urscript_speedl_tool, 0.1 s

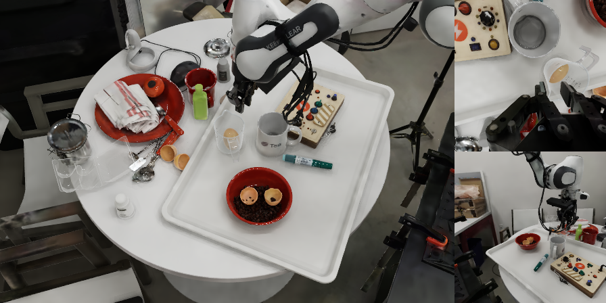R 35 1008 847, -5 100 -8, -61 -9 -79, 26. Camera 1148, 0 82 57, 100 1 0

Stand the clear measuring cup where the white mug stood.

speedl(in_tool([0.000, -0.004, 0.001, 0.00, 0.00, 0.00]), a=5)
rq_move(175)
